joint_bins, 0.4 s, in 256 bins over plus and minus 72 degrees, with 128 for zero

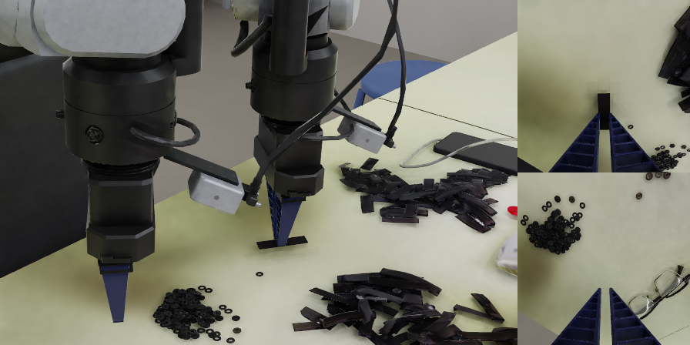R joints -63 -49 70 -105 -67 83 -69, 316 -153 72, 0 0 -100, 77 -64 0, 13. L joints -36 32 -46 -103 43 95 -25, 288 103 24, 0 0 -100, 83 -56 0, 14. Camera 829 -537 525, -60 66 -45, 74 67 0

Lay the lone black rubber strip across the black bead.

128 128 128 128 128 128 128 35 119 127 119 128 133 127 125 26
